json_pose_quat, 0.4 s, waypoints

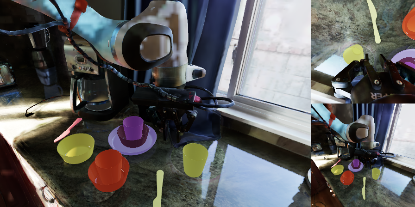R 565 -162 139, 3 -8 -100, -33 94 -9, 35. Camera 193 -407 481, 68 57 -47, 64 -76 1
{"arm": {"position": [0.565, -0.162, 0.139], "rotation": [0.010, -0.171, 0.984, -0.044], "gripper": 0.035}}

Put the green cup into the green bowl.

{"arm": {"position": [0.591, -0.176, 0.124], "rotation": [0.010, -0.170, 0.984, -0.057], "gripper": 0.034}}
